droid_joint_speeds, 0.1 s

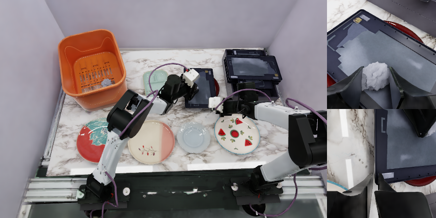R joints 5 91 42 -5 -39 -79, 346 -189 47, 38 67 -64, 88 -5 47, 10. L joints -38 135 80 43 17 2, 463 -106 57, 56 -80 -20, -82 -58 3, 41. Camera -102 76 851, 49 -2 -87, -4 -100 0

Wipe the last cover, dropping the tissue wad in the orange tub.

[0.00, 0.00, 0.00, 0.00, 0.00, 0.00, 1.00, -0.02, -0.21, 0.10, -0.36, 0.20, 0.07, 0.66]
